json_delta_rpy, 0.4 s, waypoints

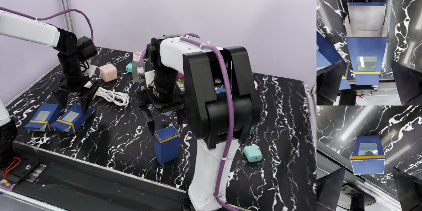R 221 -120 129, 13 15 -98, 77 -64 0, 86. L 247 231 62, 7 0 -100, 2 -100 0, 86. Camera -305 -324 651, 72 31 -63, 40 -92 0

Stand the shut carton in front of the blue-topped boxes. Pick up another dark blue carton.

{"right": {"position": {"x": -5.8, "y": -6.3, "z": -39.4}, "rotation": {"roll": -0.3, "pitch": 0.6, "yaw": 1.8}}, "left": {"position": {"x": -2.2, "y": 2.4, "z": -37.0}, "rotation": {"roll": 0.1, "pitch": 0.3, "yaw": -0.6}, "grip": 1.00}}
